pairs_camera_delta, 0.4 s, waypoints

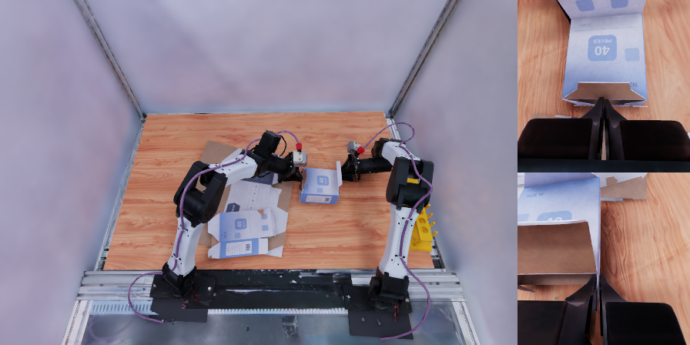R 297 12 1079, -95 11 29, 11 -77 63, 2. L 152 21 1021, 91 27 32, -9 87 -48, 0. Camera 953, -2 -53 -85

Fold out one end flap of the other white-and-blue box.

R: position x=+1 y=+0 z=+0 rotation rx=+0.1 ry=+0.0 rz=+0.2 grip=-2 | L: position x=-6 y=+21 z=+31 rotation rx=-2.0 ry=-1.7 rz=+1.0
